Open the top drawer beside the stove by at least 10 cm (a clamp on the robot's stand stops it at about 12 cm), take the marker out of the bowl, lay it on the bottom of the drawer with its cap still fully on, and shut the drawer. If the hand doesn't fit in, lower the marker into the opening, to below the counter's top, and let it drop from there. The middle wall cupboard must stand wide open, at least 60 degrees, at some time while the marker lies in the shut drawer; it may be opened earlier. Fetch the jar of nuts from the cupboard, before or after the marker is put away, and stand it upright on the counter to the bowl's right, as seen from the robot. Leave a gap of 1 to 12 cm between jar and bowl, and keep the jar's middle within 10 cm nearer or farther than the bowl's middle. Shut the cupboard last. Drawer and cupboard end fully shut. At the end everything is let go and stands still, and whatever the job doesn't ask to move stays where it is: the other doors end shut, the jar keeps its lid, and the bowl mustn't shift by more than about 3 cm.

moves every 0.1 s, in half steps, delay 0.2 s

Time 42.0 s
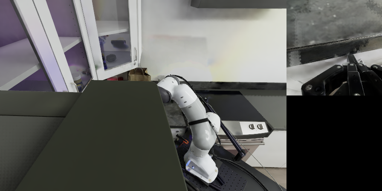C537 R528773471528568567595488472000e534614418

R494516540
R494516540
R494516540
R496514541
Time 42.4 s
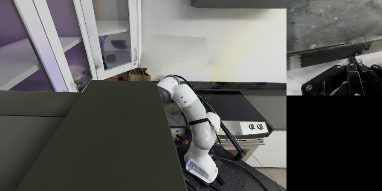C537 R528773471528569567595488472000e534614418

R496514541
R496514541
R496514541
R496514541
R496514541
R496514547
R496514552
R495514554
R495514554
R495512554
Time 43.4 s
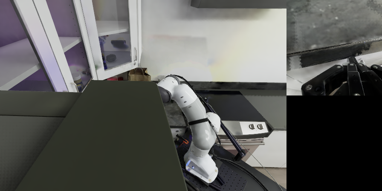C537 R528773471528570566595488473000e535614418

R495512554
R495512554
R495512554
R495512554
R495512554
R495512554
R497510537
R497508520
R497502490
R497498461
R497494437
R497468414501502503500
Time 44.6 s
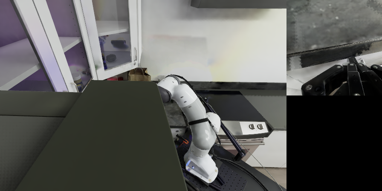C537 R527774469527570566596488474000e534613417

R498440399499508508500
R499396410495514515500
R498362425492518521500
R497338437489522526500
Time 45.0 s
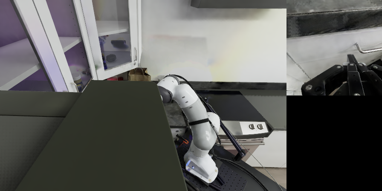C537 R526770458526572564596489473000e537607413

R495328438483522530500
R484330439478522532540
R472336437474522535540
R455344437474524537540
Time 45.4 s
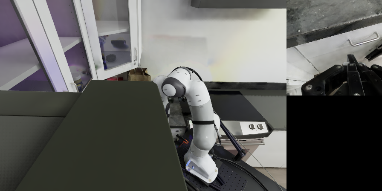C537 R523749450522579558593500464003e551591403

R441352434472524541538
R430356434472524543528
R426360435472524543519
R423362436471522545510
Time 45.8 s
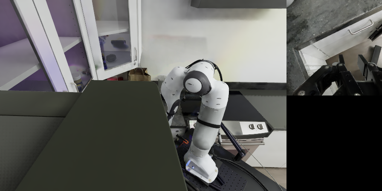C537 R514727441514589544586511451041e572578389

R420362435473522545500
R418364434473522545500
R418364434471522545500
R421366435470524542500
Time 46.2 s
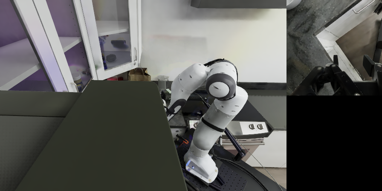C537 R503707433499595531575522438050e589574377

R421366437470524542500
R416364438470524542500
R414362439468524542500
R412362438467524539500
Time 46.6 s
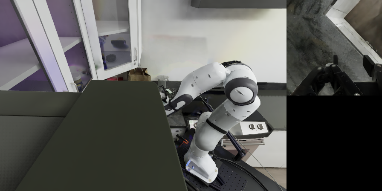C537 R491688425480596521561529426050e602575371

R412362438467524539500
R410362437465526538500
R408364437464528540500
R408364437462528539500
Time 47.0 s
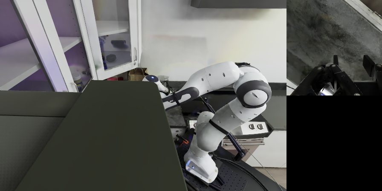C537 R480668417462592512546530417050e611577370

R406364438464528540500
R401362438463528542500
R399362440465528543500
R397362439465528543500
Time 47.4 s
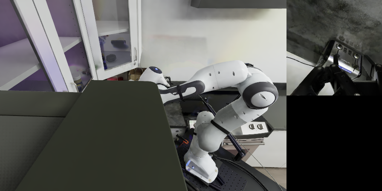C537 R469648408445583505529525408050e616578370

R397364439465528543500
R397364439463528542500
R394364440463528542500
R382378449467524537500
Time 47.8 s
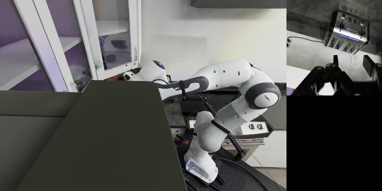C537 R457628400429570503512516402050e616578370

R369392457469522531500
R363426472475514521500
R358452487481510512500
R360472500486506508500
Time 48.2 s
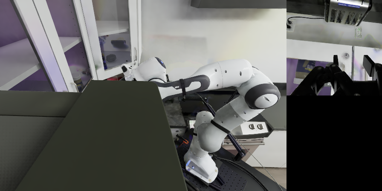C537 R445611392418557503500506400050e611577370

R381482506490506505500
R391486507490504503500
R404488506493504502500
R413486505493504502500
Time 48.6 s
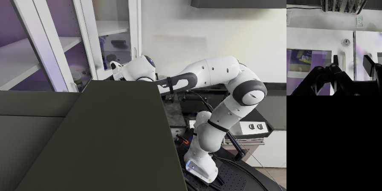C537 R431608392417555502499503400050e598575372

R420488503495504502500
R428492504493502502500
R435494502495502502500
R441494504496502501500
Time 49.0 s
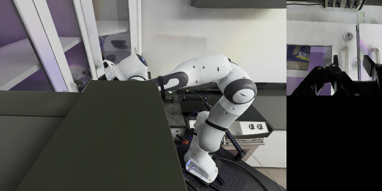C537 R425607392417555503498502400050e592574373

R445496504
R448496502494502500500
R449498500494502500500
R453498500494502500500
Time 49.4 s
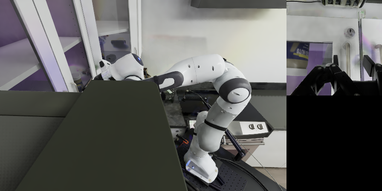C537 R421606393416555503498503400050e588574374

R460500500494502500500
R466502500494502500500
R470502500
R472502501
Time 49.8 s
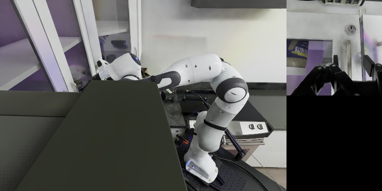C537 R419605393416554503498502400050e586574374

R472502501
R475504499
R481504499
R489502500
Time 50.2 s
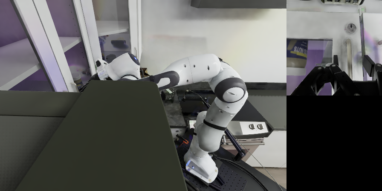C537 R416606393416554502497500400050e584574375

hold
R503498499
R507498498
R507500498
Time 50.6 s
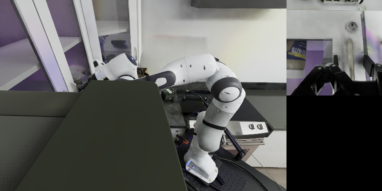C537 R414606393416554502497499400050e582574375

R507500498
R506500500
R506500500
R506500500
R506500500
R506502500
R506504500
R506504500
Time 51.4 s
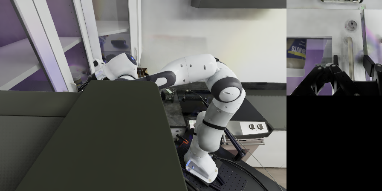C537 R414605393416554502497500400050e582574375

R504504499
R504504499
R504504501
hold
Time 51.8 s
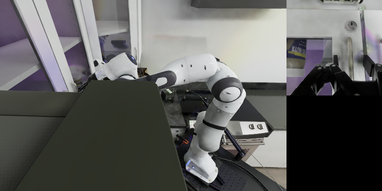C537 R415605393416555502497500400050e582574375

hold
hold
hold
hold
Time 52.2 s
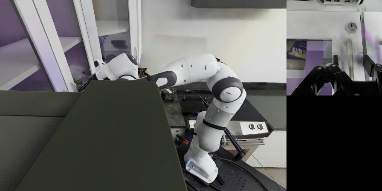C537 R415606393416555502497500400050e583574375

R498498499500500500460
R498498499500500500460
R498498499500500500460
R498498499500500500463
R498498499500500500473
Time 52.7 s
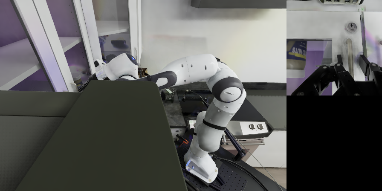C537 R415606393416555502497500400027e583574375

R498498499500500500483
R499498497500500500491
R499498497500500500491
R499498497500500500491
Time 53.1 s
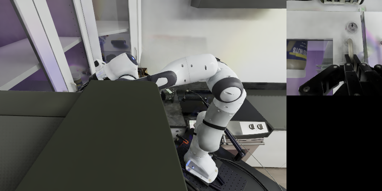C537 R415606393416555502497500400010e583574375

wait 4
R505500498
R511500498
R540500502
R566500505
R594500511500496500491
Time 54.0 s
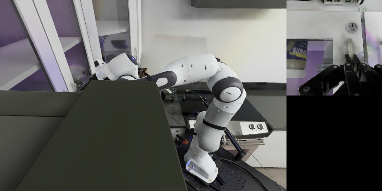C537 R416606393416555503497500400010e584574375

R613500516500494500491
R617500519499492502491
R621500525499490502491
R619500530499490502491
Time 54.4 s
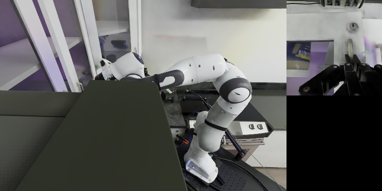C537 R426606394417556501498500400010e593574374

R615500534501488504491
R611500540501486504491
R609498546501486504491
R604498547499486504491
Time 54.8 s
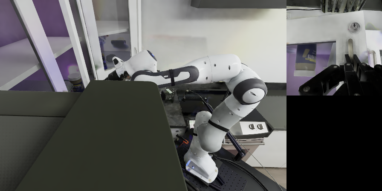C537 R441606398417556498503500400010e607576374

R602498554498486506491
R596498558498486506491
R591498559498486506491
R587498564498486506491
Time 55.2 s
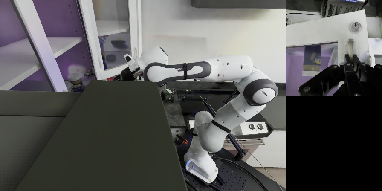C537 R455606404418557492509500400010e619579376

R582498566499486508491
R577498569499484508491
R572498571499484508491
R569498574500484506491
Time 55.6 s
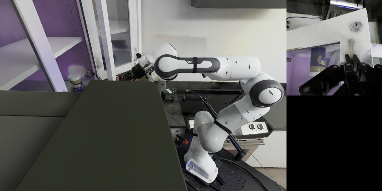C537 R468606413419557487515500401010e629583377

R563498574500484506491
R559498577501484504491
R554498579501484504491
R552498580501484503491
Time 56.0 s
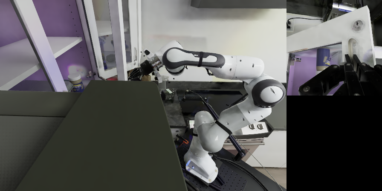C537 R479606426419556482522499402010e634587380

R546498583501482503491
R543498586501482503491
R539498585501482503491
R527498561501484503491
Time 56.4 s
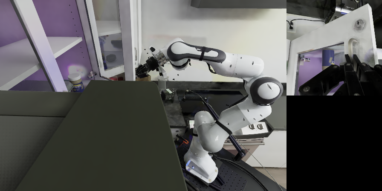C537 R487606438420555477527499404010e635588384

R522498557502486501491
R517498553502486501491
R517498553502488501491
R516498555502488501491
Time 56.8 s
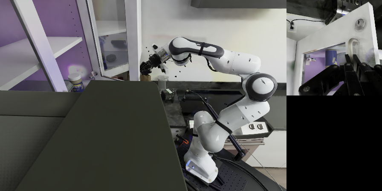C537 R490606445421555473531499405010e634587388

R515496552502490501491
R512496543502492501491
R510496538502492501491
R509496535504494501491
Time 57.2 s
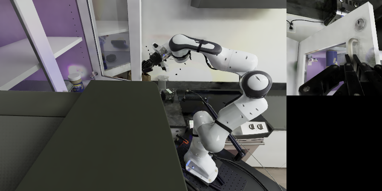C537 R491606450422555470535498406010e632587391

R509496535504494501491
R509496535503494503491
R509496535503494503491
R508496531503494503491
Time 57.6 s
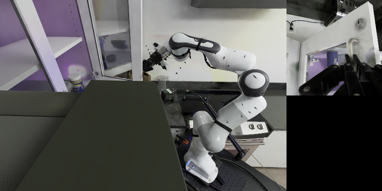C537 R492606453422555469536498407010e631586392

R506496525
R505496521
R504496518
R505496517
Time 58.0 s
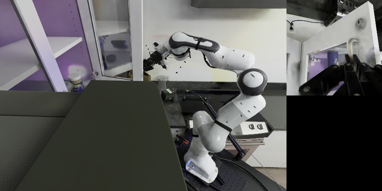C537 R493606455423555468537498407010e630586393

R503496516
R503496516
R503496516
R503496516503496503523
R503496516503496503523
R503496516503496503522
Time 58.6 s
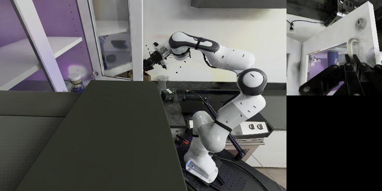C537 R493606455423555468537498407010e630586393

R499498515504498501513
R492500505
R487502500
R488504498
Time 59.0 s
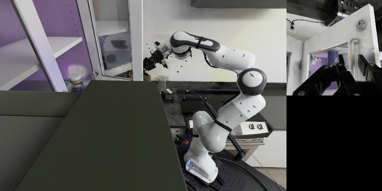C537 R495605457422554468538500407032e630586394

R491504501
R495502502
hold
hold
